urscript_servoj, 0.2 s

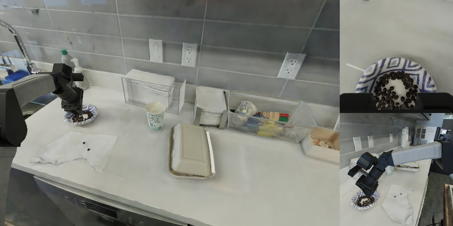R joints 22 139 124 -40 -1 0, 531 221 49, 53 23 -82, 39 -92 -1, 17. Camera 53 -374 564, 75 24 -62, 32 -95 2
servoj([0.3907, 2.4286, 2.1688, -0.7015, -0.0135, 0.0034])
rq_move(196)

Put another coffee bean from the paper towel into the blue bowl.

servoj([0.3618, 2.1861, 1.9212, -0.6468, -0.0267, -0.0228])
